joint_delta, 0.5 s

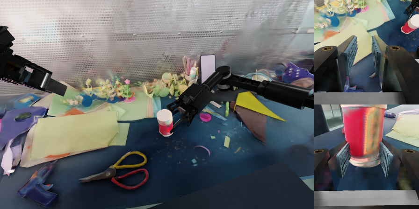R joints -15 45 -61 159 95 -106, 427 -151 49, -43 87 -27, 90 44 -1, 37. L joints -58 49 -94 57 -90 151, 410 119 284, 47 -33 -82, -57 -82 0, 21. Torso joints 0. Base. Head -16 42. Camera 104 -15 466, 71 -21 -67, -28 -96 0

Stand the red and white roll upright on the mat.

R490500501500498491496 L500500500500500500502 B500500500 E500499
